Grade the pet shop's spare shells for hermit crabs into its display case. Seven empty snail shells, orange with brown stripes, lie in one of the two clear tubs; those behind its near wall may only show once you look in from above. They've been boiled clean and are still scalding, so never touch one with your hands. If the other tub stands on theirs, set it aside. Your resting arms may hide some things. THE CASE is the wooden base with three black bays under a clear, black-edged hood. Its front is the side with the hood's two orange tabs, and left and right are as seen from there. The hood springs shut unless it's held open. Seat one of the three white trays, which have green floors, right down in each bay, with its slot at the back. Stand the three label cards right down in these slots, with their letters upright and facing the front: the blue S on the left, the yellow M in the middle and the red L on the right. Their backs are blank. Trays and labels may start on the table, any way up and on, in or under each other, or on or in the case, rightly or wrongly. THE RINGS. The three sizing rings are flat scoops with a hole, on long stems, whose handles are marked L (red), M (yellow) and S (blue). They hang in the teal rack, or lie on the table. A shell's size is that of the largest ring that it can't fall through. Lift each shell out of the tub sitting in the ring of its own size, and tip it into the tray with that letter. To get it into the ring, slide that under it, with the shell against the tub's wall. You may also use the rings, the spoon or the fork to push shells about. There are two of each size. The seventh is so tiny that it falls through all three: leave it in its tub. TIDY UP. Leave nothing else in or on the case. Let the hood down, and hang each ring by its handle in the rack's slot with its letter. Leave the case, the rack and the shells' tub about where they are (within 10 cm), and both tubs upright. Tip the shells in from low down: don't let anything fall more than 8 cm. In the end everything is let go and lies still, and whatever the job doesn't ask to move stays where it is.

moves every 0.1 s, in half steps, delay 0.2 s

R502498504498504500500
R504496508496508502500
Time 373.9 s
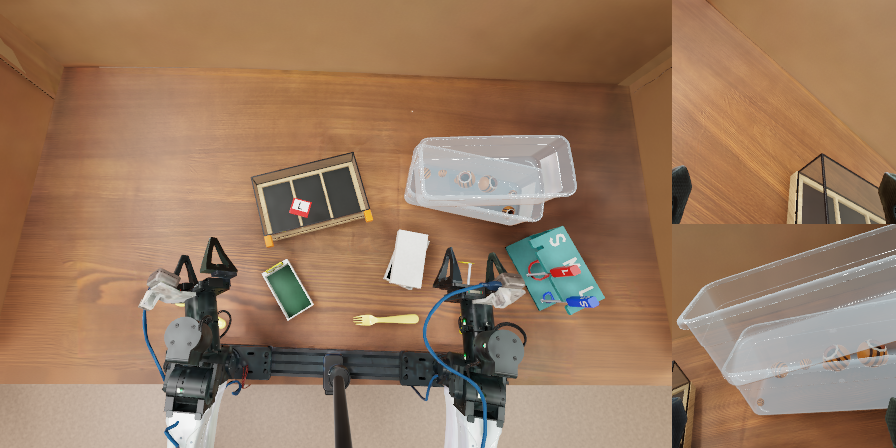C578 R571671273505514599596527491094 L433672275479519596576442529094

R513488517490522505494
R521474523490534506494
R531454528490548506491
R546442530492558506494
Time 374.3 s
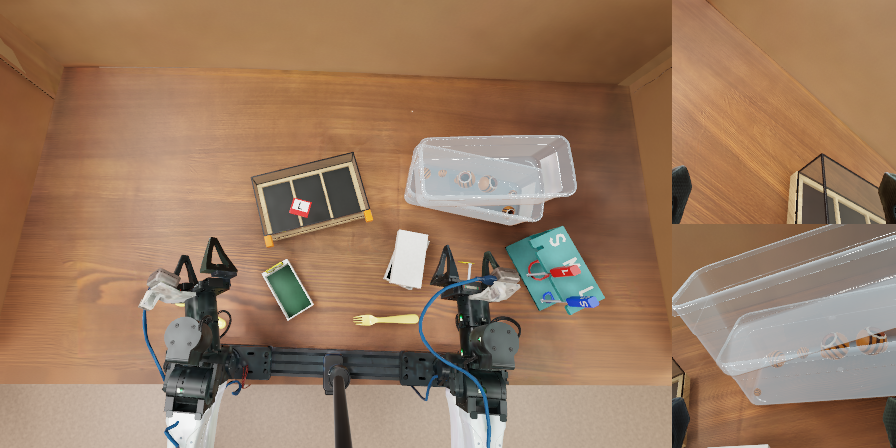C578 R570674274507521597596526488091 L433672275479519596576442529094

R550440532492562508492
R552440529494564508495
R548440530495564510492
R544442530495562510494
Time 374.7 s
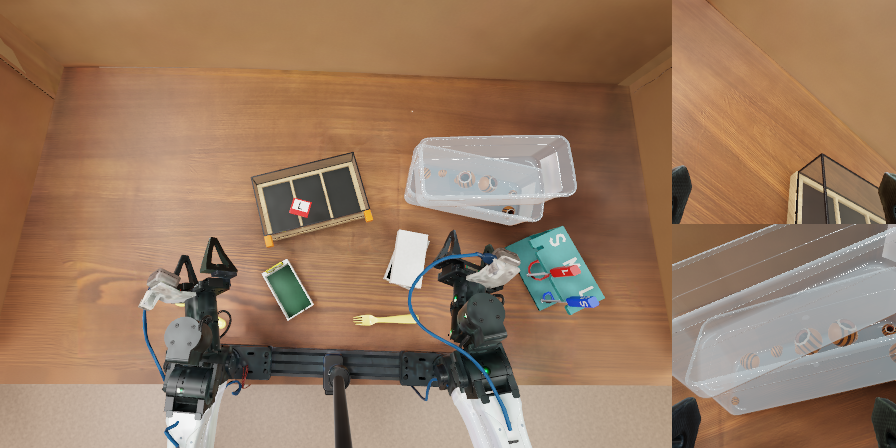C578 R572671280526534590591524465080 L433672275479519596576442529094

R540440532499562510492
R536438532501560510494
R532440532503558510492
R528438535505558510494
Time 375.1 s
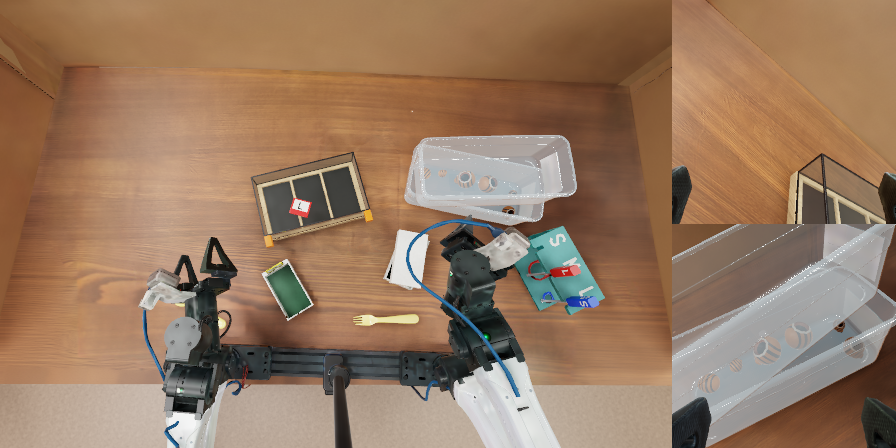C578 R578667285551548571575516436069 L433672275479519596576442529094

R526438537506556510492
R524438541508556510494
R526444543508556508493
R526448545510556507495
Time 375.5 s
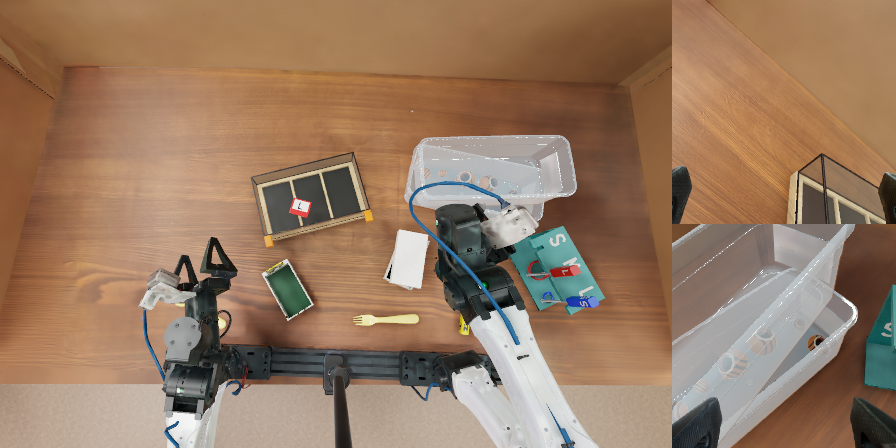C578 R581663289565557549556507418058 L433672275479519596576442529094

R526460545510558505495
R524472545508556506500
R522484543512550503500
R520494539514542503500
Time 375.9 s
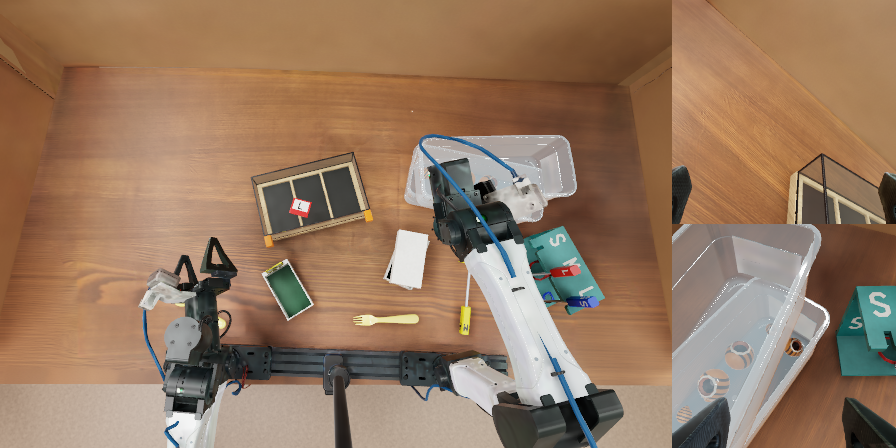C578 R584660294574563525533499406052 L433672275479519596576442529094

R516496531514534501500
R513496527510530501500
R509494520510520501500
R509498520510518501500
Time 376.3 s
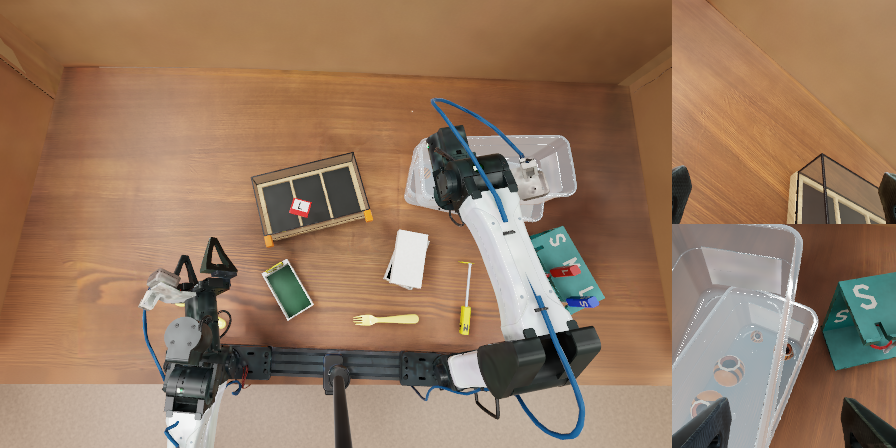C578 R586661298576564511517497401052 L433672275479519596576442529094

R509498518506518500500
R511502521504520500500
R509504522504518500500
R507498518508512500500
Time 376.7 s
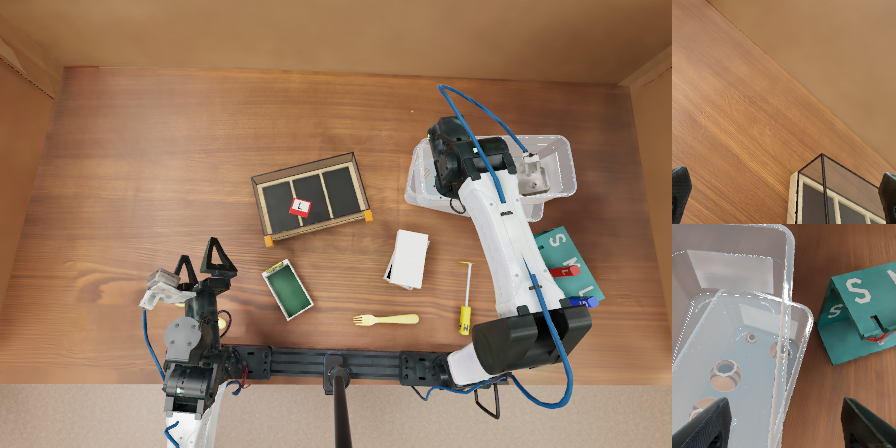C578 R587662300576565504509496400052 L433672275479519596576442529094

R507494514510508497500
R506490510508506498500
R506490510508504498500
R506490510508504498500
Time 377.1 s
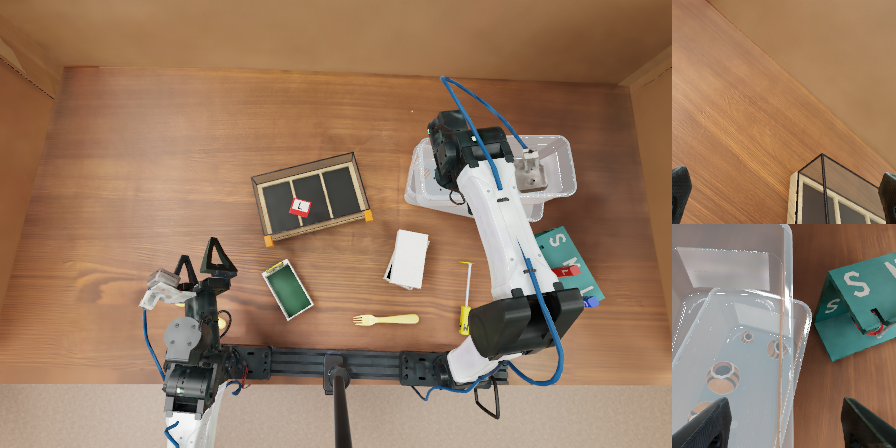C578 R587663301576566500504496400052 L433672275479519596576442529094

R506492510506504496500
R505492510506502496500
R504496506
R504496502
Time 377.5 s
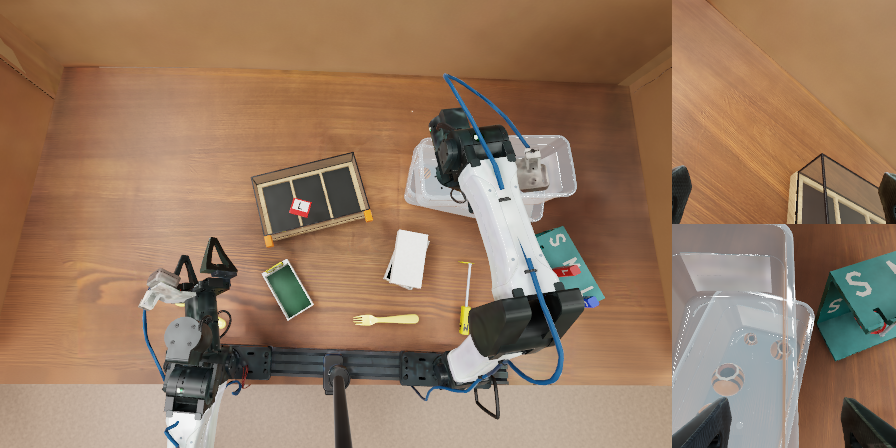C578 R587662302575566501502499400052 L433673275479519596576442529094

R504496502
hold
hold
hold
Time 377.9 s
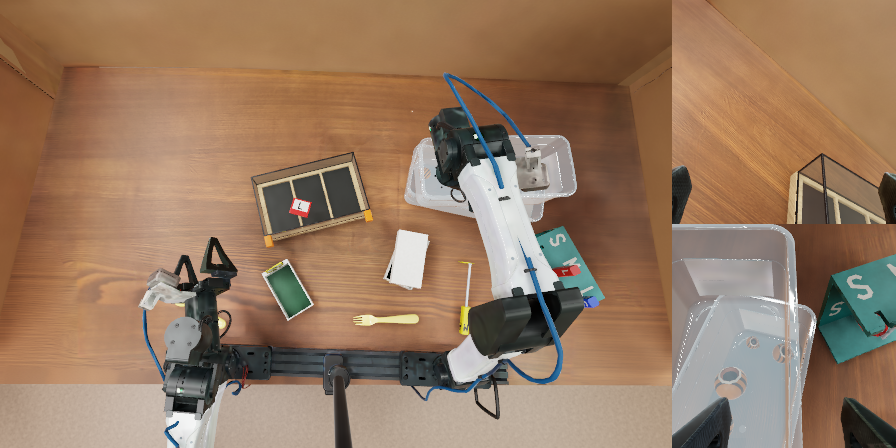C578 R588662302576564501502499400052 L433673275479519596576442529094

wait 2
R508512500496502500500
R518524499494502500500
R518536499494502500500
R512542495492500500500
